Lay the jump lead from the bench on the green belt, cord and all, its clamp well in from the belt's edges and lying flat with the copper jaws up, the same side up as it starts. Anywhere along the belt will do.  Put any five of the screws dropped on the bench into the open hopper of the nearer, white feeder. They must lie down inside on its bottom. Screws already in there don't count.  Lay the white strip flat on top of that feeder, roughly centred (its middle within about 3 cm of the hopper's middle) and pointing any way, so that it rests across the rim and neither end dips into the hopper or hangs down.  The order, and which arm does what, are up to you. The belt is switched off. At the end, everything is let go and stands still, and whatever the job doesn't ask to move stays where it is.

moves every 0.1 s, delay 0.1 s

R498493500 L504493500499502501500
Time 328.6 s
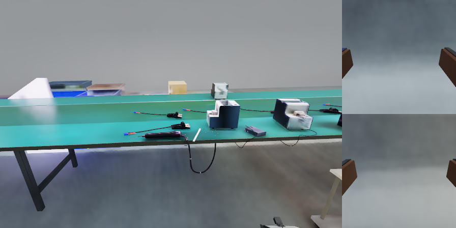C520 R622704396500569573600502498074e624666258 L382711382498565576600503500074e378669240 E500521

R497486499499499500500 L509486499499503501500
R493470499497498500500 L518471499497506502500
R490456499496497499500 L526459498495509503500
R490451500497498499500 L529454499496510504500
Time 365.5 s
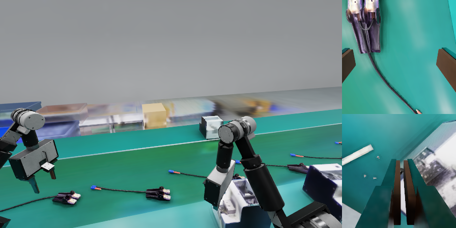C519 R538627361497600505561498579003e581618325 L368622384499600500483500401070e348604326 E500521

R527465499502504502498
R519475500501503501498
R511486500
R505493500
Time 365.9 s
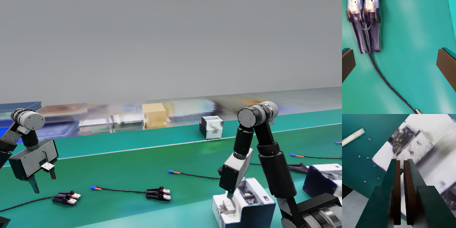C519 R548615361495600507565498576002e586612329 L368622384499600500483500401070e348604326 E500521

R501498501
hold
hold
R505499500501505500498
R511499500500510500498
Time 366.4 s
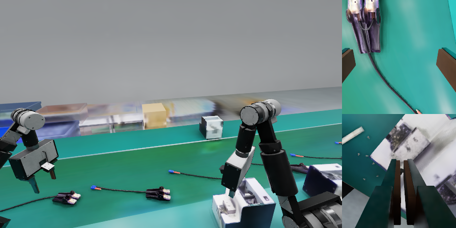C519 R549614361495600507566498575002e587611330 L368622384499600500483500401070e348604326 E500521

R512500500500511501498
R512500501500512501498
R513500501500512501498
R513499500500511501498
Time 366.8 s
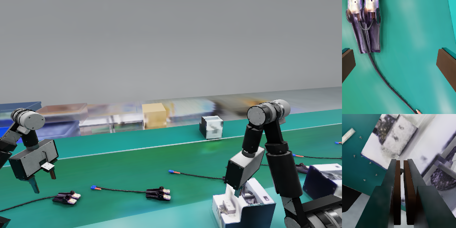C519 R555614361496600508578499562002e588613329 L368622384499600500483500401070e348604326 E500521

R512500500500511501498
R512500501500511501498
R512499500499511501498
R512499500500511501498
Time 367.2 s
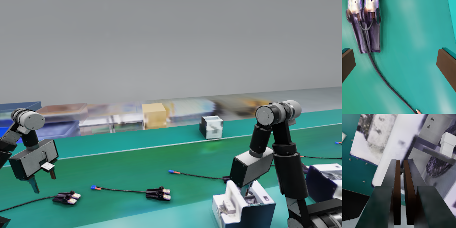C519 R560613361495600508588500548002e591614329 L368622384499600500483500401070e348604326 E500521

R512501501500511500498
R512502501500512500498
R510505500499507501498
R508508500
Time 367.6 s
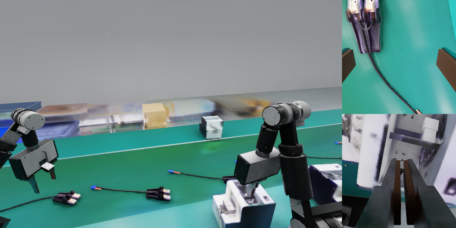C519 R566614362496600509594501533002e593615329 L368622384499600500483500401070e348604326 E500521

R505510500498500499498
R502512500
R501513500498500499498
R500513499497500499498
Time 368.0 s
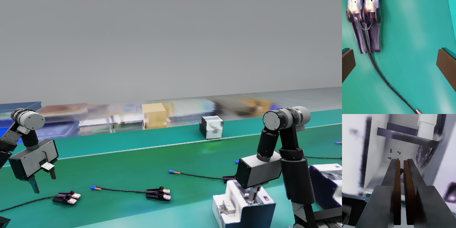C519 R567619362497600506595501532002e594618327 L368622384499600500483500401070e348604326 E500521

R500512499497500499498
R500512500497500499498
R500512500497500499498
R501512500
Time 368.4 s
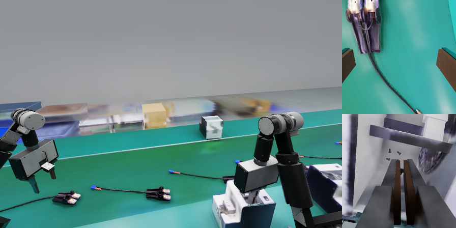C519 R567624361498600502595501532002e595621326 L368622384499600500483500401070e348604326 E500521

R501512500
R501513500
R502513501
R502512501
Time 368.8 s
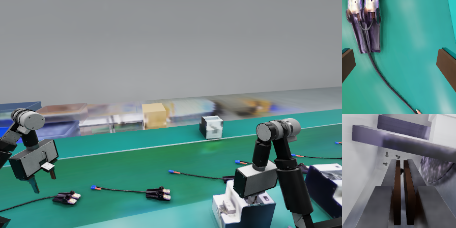C519 R568630362499600501595501532002e596625324 L368622384499600500483500401070e348604326 E500521

R502512501e497508494
R502512501e497508493
R500506500499500500514
R500501500499500500509
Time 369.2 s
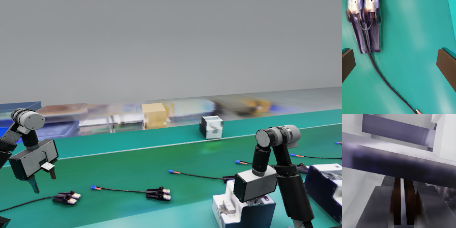C519 R569635362499600500595501532006e596628321 L368622384499600500483500401070e348604326 E500521

hold
hold
hold
hold
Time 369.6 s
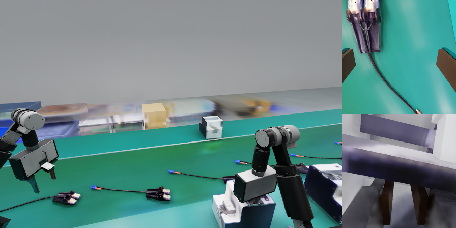C519 R569635362499600500595501532012e595628321 L368622384499600500483500401070e348604326 E500521

hold
R499494499
R498489498
R497476499501500500500
R497465498502501500500
R498463500505501502500
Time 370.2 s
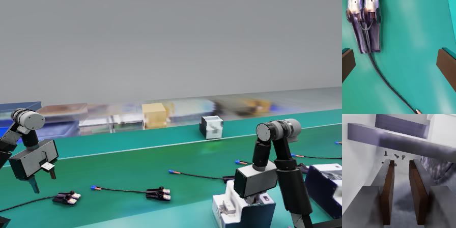C519 R568628361499600500595501532012e594624324 L368622384499600500483500401070e348604326 E500521

R499462502508500503500
R500473501506500502500
R500484500
R499492500
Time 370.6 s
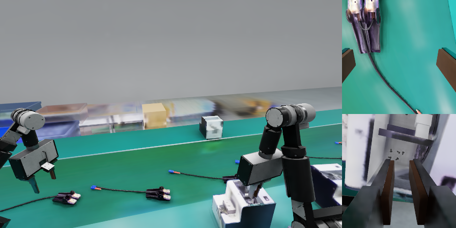C519 R568615361496600508595501532012e593616328 L368622384499600500483500401070e348604326 E500521

R499498501
hold
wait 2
R494500497501495500500e496500499
R477500489501482499500e487501497
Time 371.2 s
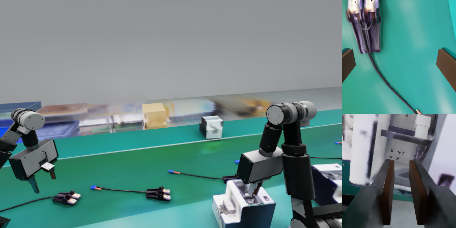C519 R567613361496600509594501534012e592615329 L368622384499600500483500401070e348604326 E500521

R459500480502468498500e476501494
R449500473503459498500e470502492
R448501469503458498500e469502490
R458500472503465498500e474501491
